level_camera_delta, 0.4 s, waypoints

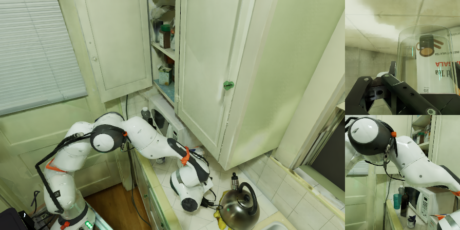R 172 928 686, 28 50 82, -95 0 33, 77. Camera 1006, 0 59 81, 100 -1 0

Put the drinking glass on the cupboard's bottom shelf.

R380409457499497501460
